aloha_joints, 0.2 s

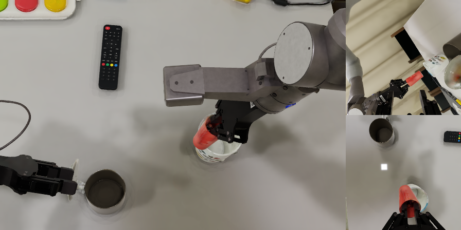R joints 112 53 -102 -107 33 50 74, 388 -154 212, 3 23 -97, 100 -2 3, 12. L joints -80 72 96 -109 74 -42 45, 302 78 221, -13 -95 -28, 53 17 -83, 48. Camera 157 6 861, 35 -13 -93, -5 -99 12
[-1.404, 1.261, 1.679, -1.898, 1.287, -0.731, 0.779, 0.68, 1.950, 0.922, -1.779, -1.860, 0.573, 0.866, 1.286, 0.17]

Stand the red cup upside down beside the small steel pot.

[-1.391, 1.237, 1.678, -1.889, 1.357, -0.659, 0.849, 0.68, 1.860, 0.999, -1.696, -1.869, 0.751, 0.802, 1.220, 0.33]
